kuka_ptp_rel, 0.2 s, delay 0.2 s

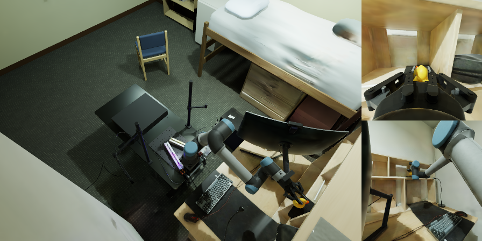R joints -181 -66 82 -195 -101 0, 796 71 580, 98 -21 -2, -21 -98 0, 31. Camera 489 -639 1871, -38 40 -83, 73 69 0

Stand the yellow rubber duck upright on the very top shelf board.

PTP_REL {A1 -0.04, A2 -0.11, A3 -0.17, A4 0.27, A5 0.05, A6 0.00}
GRIP(0.0)
